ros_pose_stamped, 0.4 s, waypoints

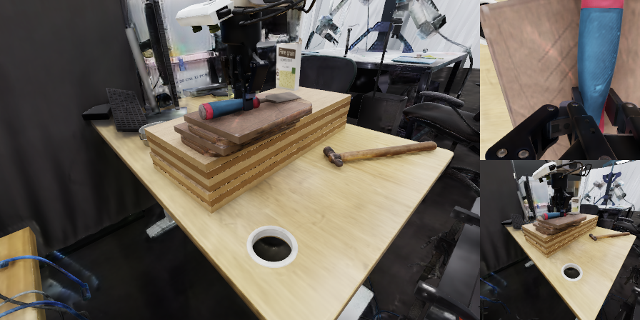R 551 214 213, 0 0 -100, 100 -8 0, 29. Camera 164 513 357, 70 -51 -50, -61 -79 -4
pose: {position: {x: 0.5515, y: 0.2142, z: 0.2135}, orientation: {x: -0.734, y: -0.679, z: -0.002, w: 0.000}}
gripper: {position: 0.0294}

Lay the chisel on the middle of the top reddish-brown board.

pose: {position: {x: 0.5508, y: 0.2136, z: 0.2143}, orientation: {x: -0.735, y: -0.678, z: 0.000, w: -0.003}}
gripper: {position: 0.0578}
